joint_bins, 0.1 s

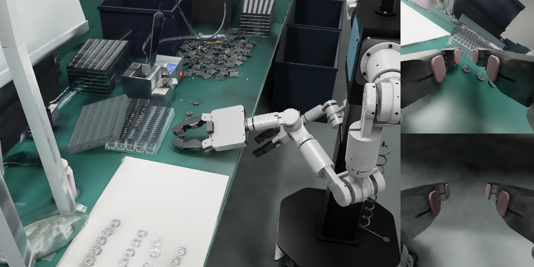R joints 77 -105 105 58 -59 8 -144, 410 -438 -418, 74 0 -67, 0 -100 0, 101. L joints -85 -97 148 -100 70 65 -95, 694 173 39, 95 3 -32, 18 -88 44, 40. Torso joints 189. Base. Camera 305 1677 1165, 15 -80 -58, -98 -19 0

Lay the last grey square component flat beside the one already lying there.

128 128 128 128 128 128 128 255 127 127 128 128 128 129 130 102 128 128 128 128
